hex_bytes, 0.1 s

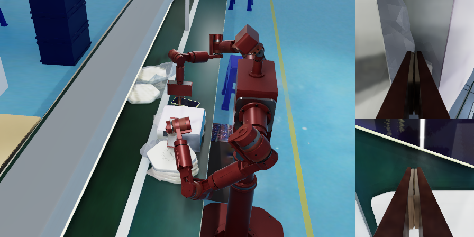R 12 1264 2004, -1 100 0, 99 1 -14, 0. L -10 1201 1594, 9 71 70, 9 -71 70, 0. Camera 1300, 0 56 83, 100 0 0

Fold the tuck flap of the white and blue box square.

8057FE817800800800FFF800800800800800800FFF
